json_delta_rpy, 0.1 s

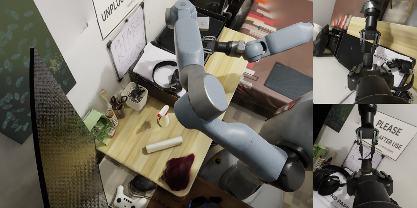R 611 -49 346, 81 59 -3, 52 -68 51, 32. L 617 -17 380, 26 -43 -86, -61 62 -49, 36. Camera 145 566 1141, 35 -30 -89, -65 -76 -1

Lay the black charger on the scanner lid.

{"right": {"position": {"x": 1.5, "y": -1.5, "z": 0.4}, "rotation": {"roll": 0.0, "pitch": -0.1, "yaw": -0.2}, "grip": 0.17}, "left": {"position": {"x": -0.8, "y": 0.3, "z": -1.5}, "rotation": {"roll": 0.1, "pitch": 0.1, "yaw": -0.1}, "grip": 0.25}}
